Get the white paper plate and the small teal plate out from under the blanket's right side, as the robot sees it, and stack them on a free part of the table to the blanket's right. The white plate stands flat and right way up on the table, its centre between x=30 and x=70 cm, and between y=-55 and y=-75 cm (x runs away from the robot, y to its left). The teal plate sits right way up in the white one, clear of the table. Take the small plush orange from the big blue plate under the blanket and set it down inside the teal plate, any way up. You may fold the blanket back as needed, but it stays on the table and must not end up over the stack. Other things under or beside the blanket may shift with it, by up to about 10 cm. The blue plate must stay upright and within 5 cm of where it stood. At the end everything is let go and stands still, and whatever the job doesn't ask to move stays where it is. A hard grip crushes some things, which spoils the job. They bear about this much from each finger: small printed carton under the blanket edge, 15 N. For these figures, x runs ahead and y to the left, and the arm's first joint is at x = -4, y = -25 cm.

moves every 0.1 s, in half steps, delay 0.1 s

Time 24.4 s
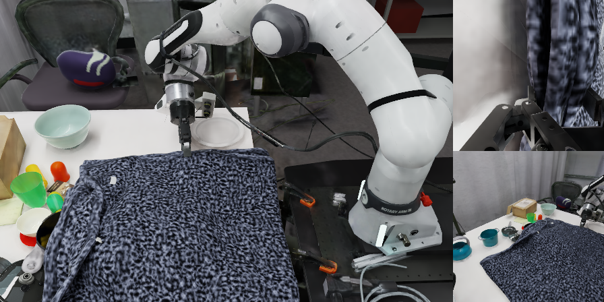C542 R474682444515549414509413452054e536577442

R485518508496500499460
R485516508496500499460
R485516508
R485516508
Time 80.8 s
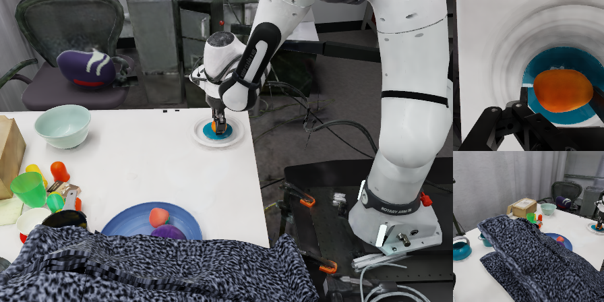C542 R493690494496597523518523404070e557545428

R504450487
R505422474
R510402460
R515388434497500497513
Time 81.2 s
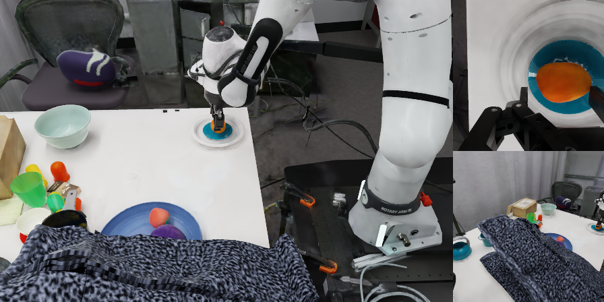C542 R491682494495597524518525405070e561542425

R516380412496502499513
R519396409496502499514
R521414416496502499505
R525446438494502497500
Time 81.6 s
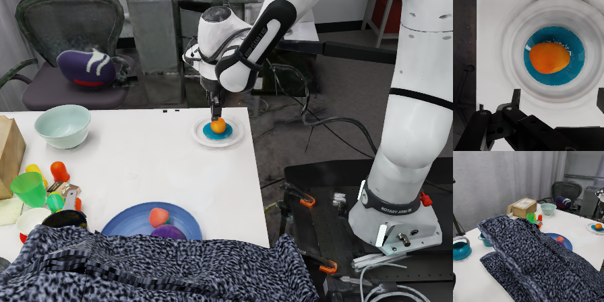C542 R490667486495597525518525405088e569536418

R525474458494502497500
R524492471494502497500
R522500477494502497500
R519500479494502497500
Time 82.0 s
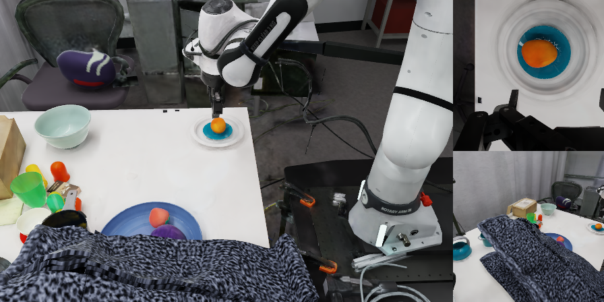C542 R491664483495597525518525405088e574533414

R515498481
R512496484
R508494488
R507496495
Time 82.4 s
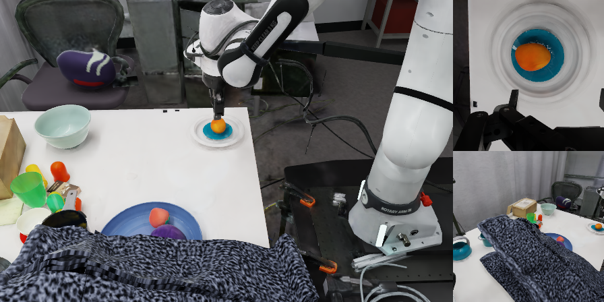C542 R492664480496597523517523404088e574533414

R506498500
R503500503
R502500504
hold
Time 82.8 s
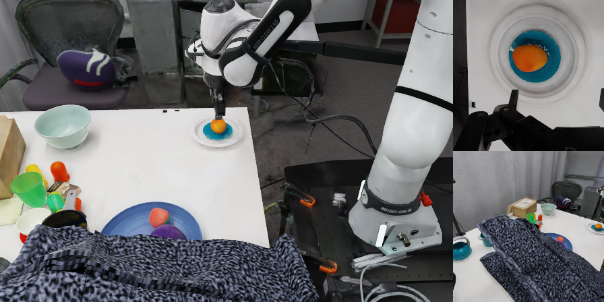C542 R493663480496597523517523404088e575533413

hold
hold
hold
hold
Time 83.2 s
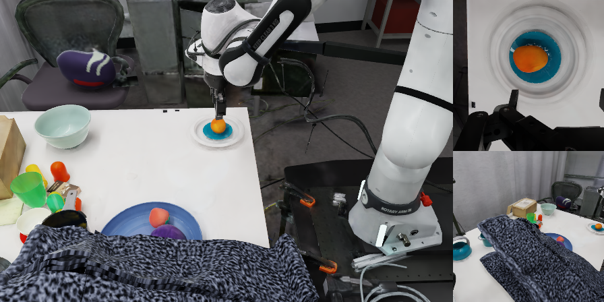C542 R493663480496597522518523404088e576533413

hold
hold
hold
hold
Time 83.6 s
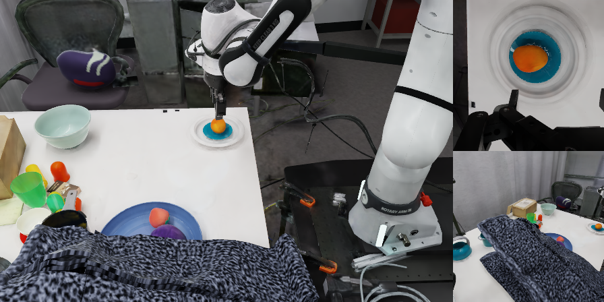C542 R493663480496597522518523404088e575533413

hold
hold
hold
hold
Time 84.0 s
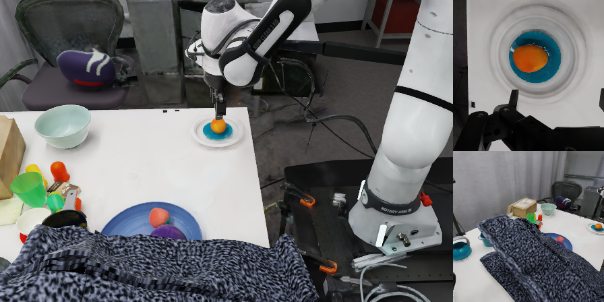C542 R493663480496597522518523404088e575533413

hold
hold
hold
hold
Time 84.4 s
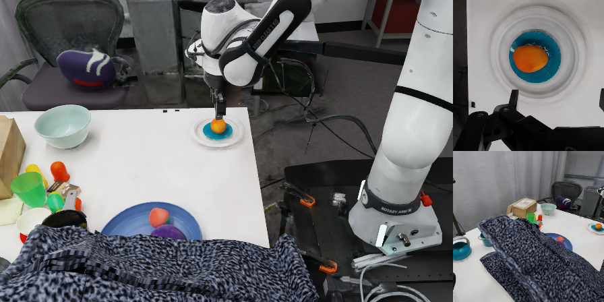C542 R493663480496597522518523404088e575533413

done
